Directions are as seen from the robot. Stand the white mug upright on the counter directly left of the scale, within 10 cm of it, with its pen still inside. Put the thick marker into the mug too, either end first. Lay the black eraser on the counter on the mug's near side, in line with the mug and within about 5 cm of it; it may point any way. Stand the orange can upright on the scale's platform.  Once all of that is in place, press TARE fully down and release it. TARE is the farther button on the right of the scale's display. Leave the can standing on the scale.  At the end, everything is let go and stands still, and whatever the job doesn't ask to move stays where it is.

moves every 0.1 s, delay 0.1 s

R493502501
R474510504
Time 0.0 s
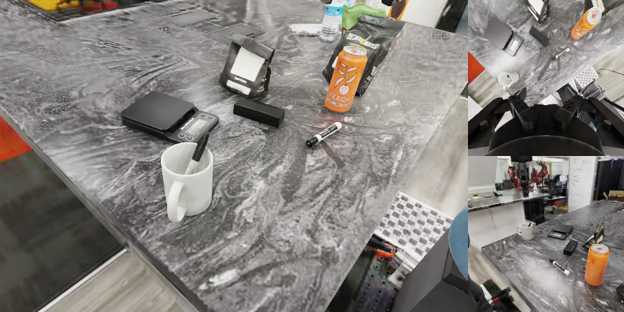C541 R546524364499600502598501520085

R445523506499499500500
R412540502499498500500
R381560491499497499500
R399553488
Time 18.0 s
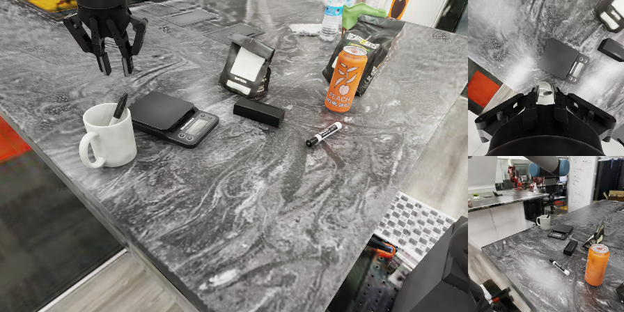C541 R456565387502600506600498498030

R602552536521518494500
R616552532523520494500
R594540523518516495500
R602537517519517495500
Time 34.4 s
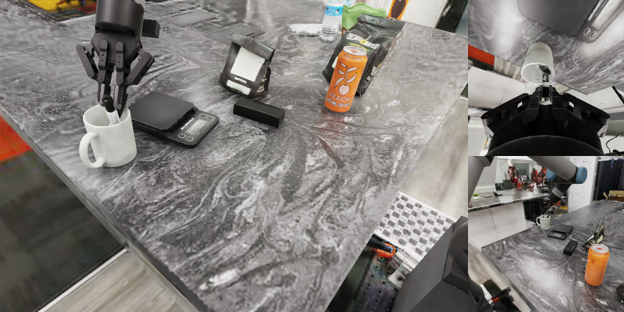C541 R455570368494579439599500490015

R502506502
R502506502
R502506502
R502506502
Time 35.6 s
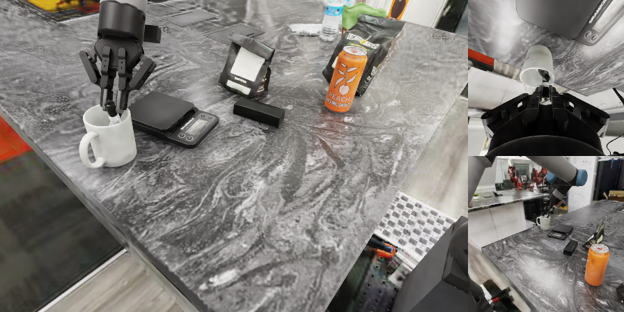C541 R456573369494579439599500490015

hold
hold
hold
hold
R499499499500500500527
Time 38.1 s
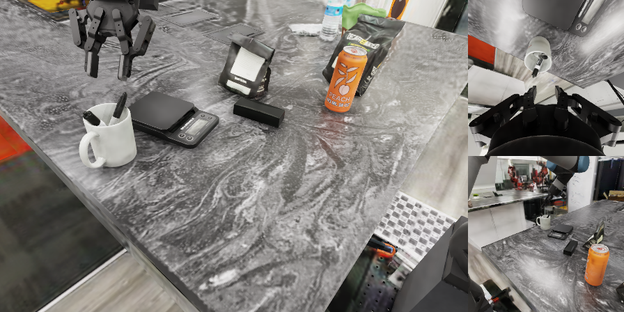C541 R456557369494578438599499490042

R500491500
R499494500
R499495500
R499496500
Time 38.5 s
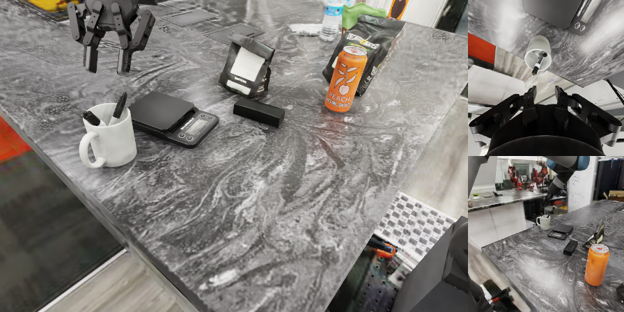C541 R456555369494578438599499490042

R500496500
R500497500
hold
hold
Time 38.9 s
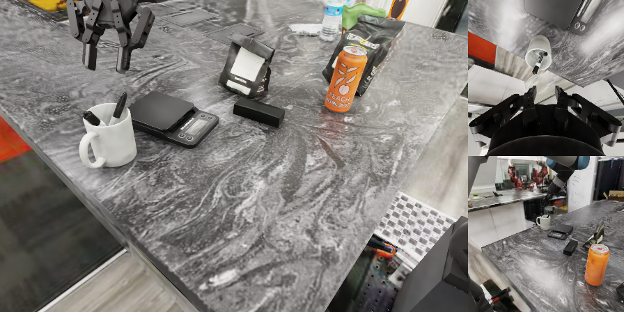C541 R456554369494579438599499490042

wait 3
R501502502501500501500
R505506506502498503500
R510511514504495505500
R518518523507490508500
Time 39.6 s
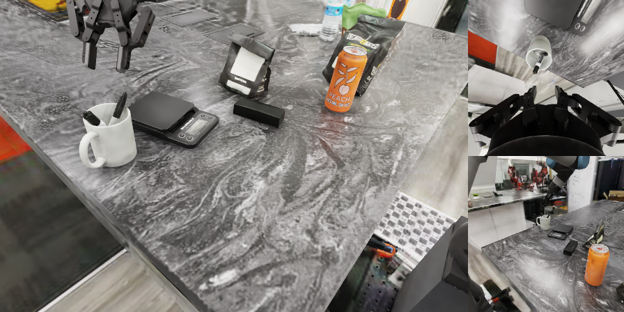C541 R456554369493579439599500490042

R526524532510486511500
R535530541513481514500
R543535548516477516500
R551539553518474517500
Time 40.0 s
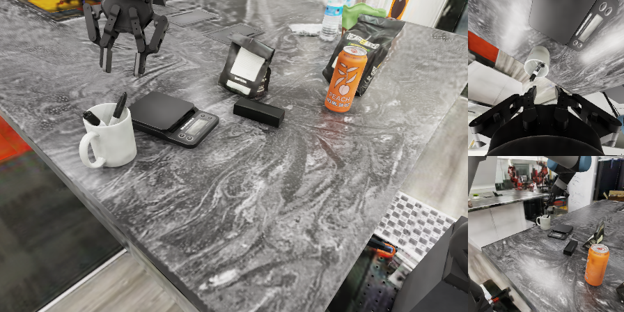C541 R461559376493583444600510501042

R558542556520471517500
R565544558522468516500
R571544558523466515500
R576544557524465513500
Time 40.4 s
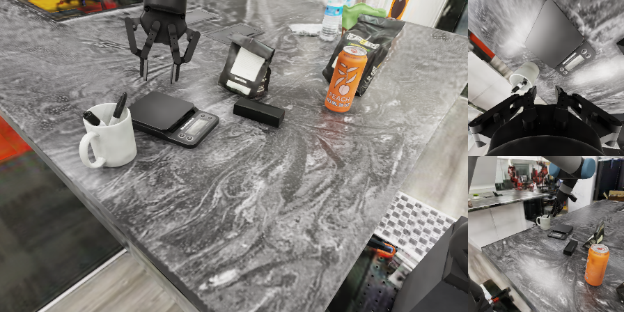C541 R474568389492590457594521526042

R579542554524464511500
R581539550524464508500
R582536545523465506500
R580532540522466503500
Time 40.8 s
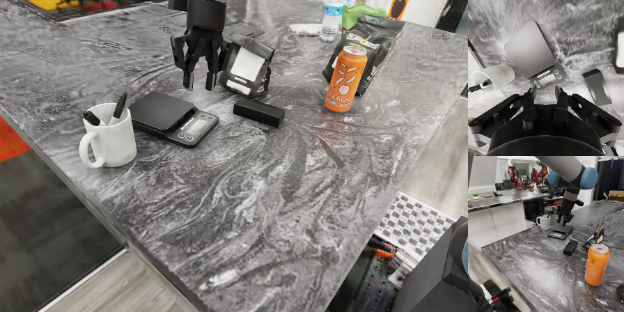C541 R490577400492596472582522553042

R577528534520468501500
R573524528518470499500
R566520523516474498500
R558517517513478497500
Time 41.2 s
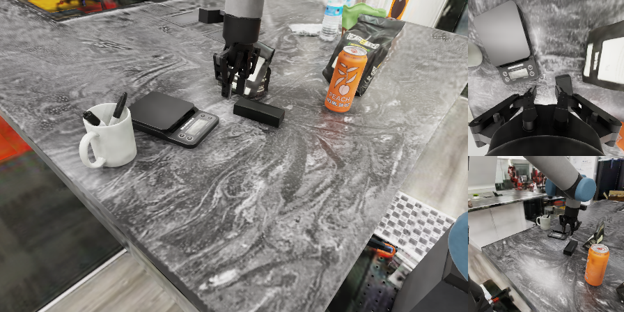C541 R511585410496599489560511579042

R547513513510482497500
R535510509507487497500
R523506505505492498500
R514504503503495499500
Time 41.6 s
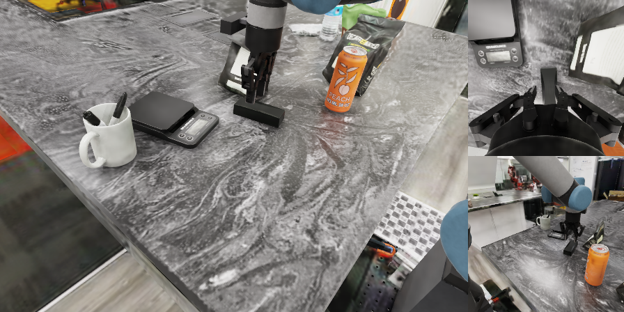C541 R523588413499600498547502588042

R508503501
R505502500
R503502500
R503502500
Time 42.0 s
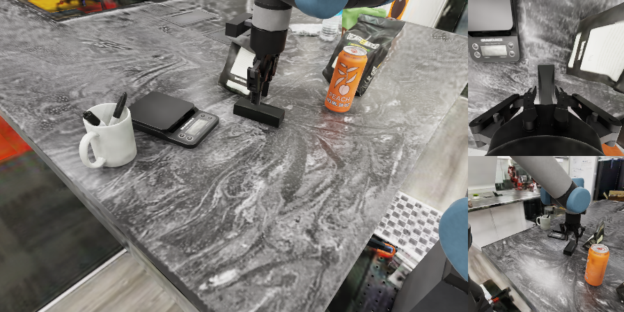C541 R525589414499600500544500590042

R502502500
R502501500
hold
hold
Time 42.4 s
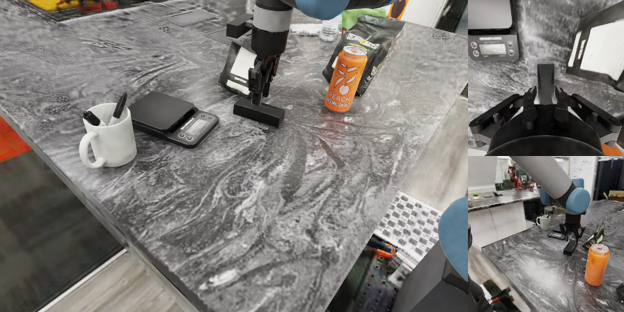C541 R525589414500600500544500590042

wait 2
R499504500500500500526
R499507500500500500526
R499510500500500500526
R500512499499500500525
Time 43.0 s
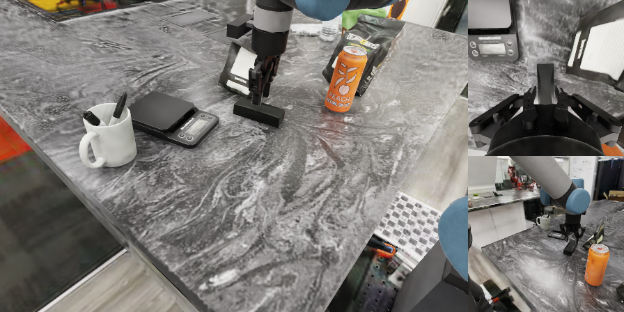C541 R525589414500600501544500590050

R500513499499500500511
R500513499
R500512499
R500511499
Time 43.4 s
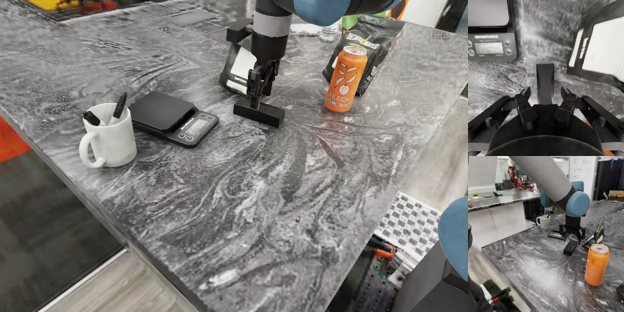C541 R525592414500600500544500590068

R500511499
R500510499
R500509499
R499509499
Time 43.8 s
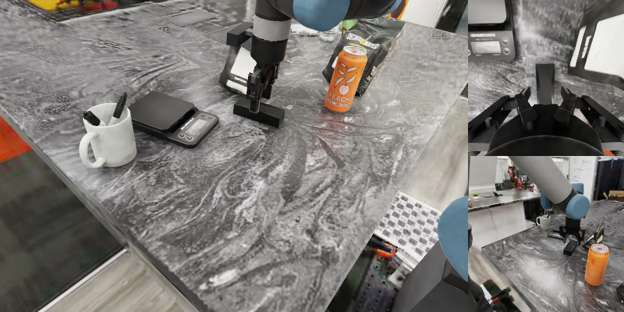C541 R526594414500600500544500590068

R499508499
R499508499
R499507499
R500507499
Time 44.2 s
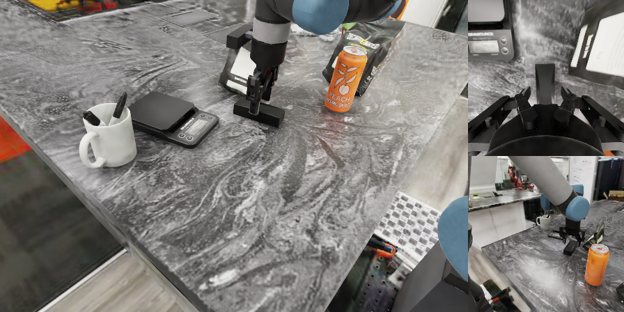C541 R526595414500600500544500590068

R500507499
R500507499
R500507499
R499507499
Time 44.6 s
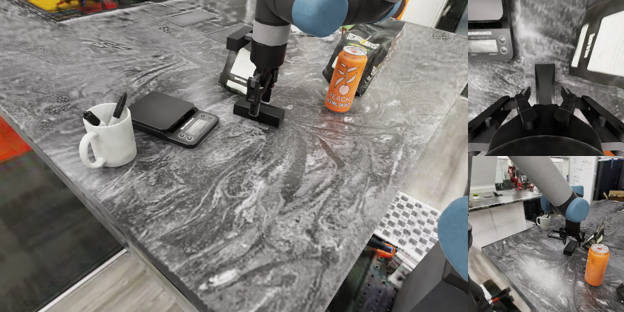C541 R526596414500600500544500590068

R499507499
R499507499
R499507499
R499506498
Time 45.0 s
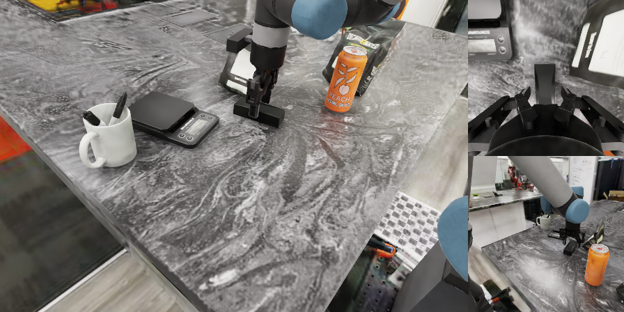C541 R526597414500600500544500590068

R499505498
R500504498
R500504499
R499503499
R499503499
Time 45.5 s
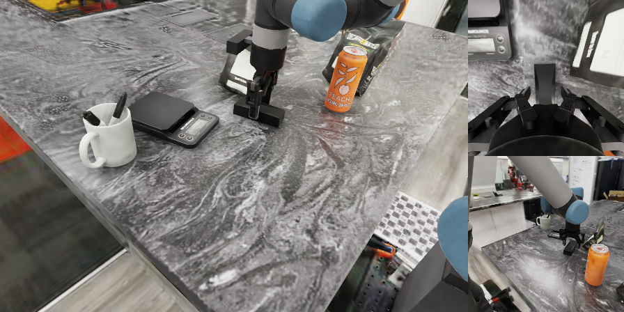C541 R526598414500600500544500590068

R499502499
hold
hold
hold
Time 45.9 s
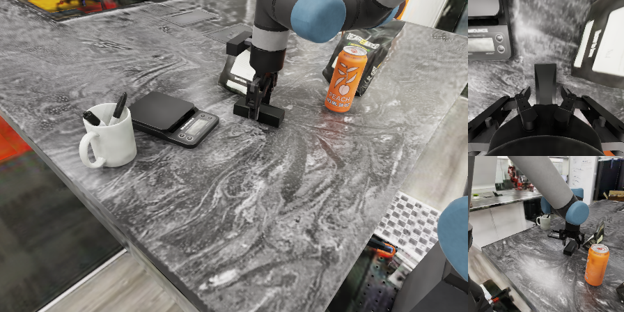C541 R526598414500600500544500590068

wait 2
R500499500501499500460
R500499501501499500460
R500499501501499500460
hold
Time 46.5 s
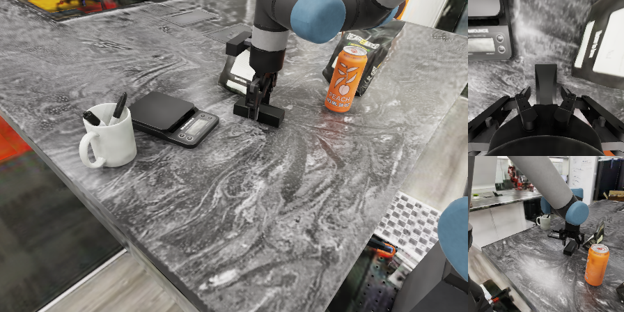C541 R525598414500600500544500590060

R501500500500500499460
R501500500500500499460
R501500500500500500460
R501500500500500500460
